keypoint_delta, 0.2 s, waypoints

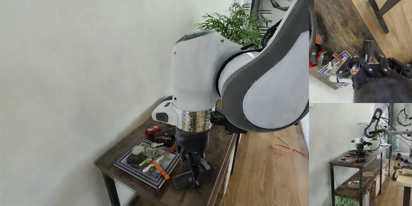R 72 365 304, 1 100 0, 31 0 -95, 59. Camera 390, -3 43 90, 100 7 0

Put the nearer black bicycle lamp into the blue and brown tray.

R498507498502500506499500495
